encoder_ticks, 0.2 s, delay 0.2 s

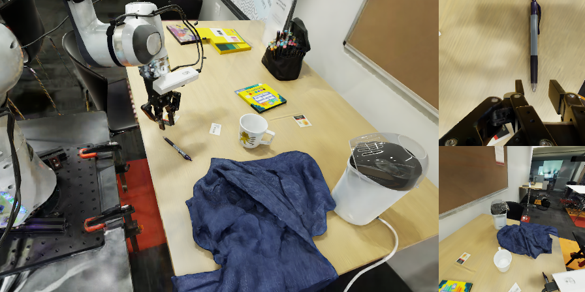R joints 60 26 -28 -148 -21 168 -60, 370 179 69, 11 -25 -96, -90 -43 0, 34. Camera 222 -447 653, 34 60 -72, 92 -37 13
2730,2343,1735,360,1804,3957,1360,34

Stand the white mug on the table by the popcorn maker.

2698,2318,1744,358,1819,3953,1344,42
